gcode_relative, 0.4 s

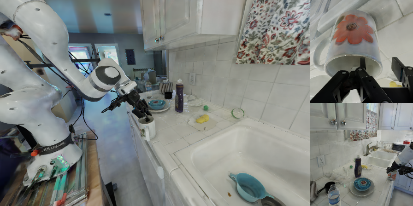R 428 -157 90, 39 -36 -84, 68 74 0, 46. Camera 217 -603 376, 46 80 -38, 85 -52 -7

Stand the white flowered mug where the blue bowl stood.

G91 G1 X0.1 Y-0.3 Z-0.2 A0.0 B0.0 C0.0 S45.9
